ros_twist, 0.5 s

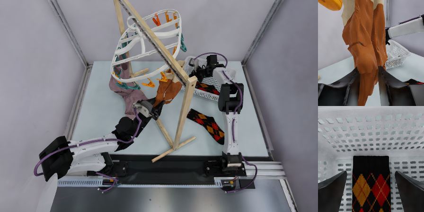R 571 -174 42, 32 74 -60, 91 -41 -2, 85. L 243 27 309, 74 -60 32, -61 -79 -6, 27. Camera -185 19 967, 51 2 -86, 1 -100 -2

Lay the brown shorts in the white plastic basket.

right_twist: {linear: {x: -0.001, y: -0.001, z: -0.002}, angular: {x: 0.00, y: -0.02, z: -0.01}}
right_gripper: {position: 0.085}
left_twist: {linear: {x: 0.000, y: 0.000, z: 0.000}, angular: {x: 0.00, y: 0.00, z: 0.00}}
left_gripper: {position: 0.014}
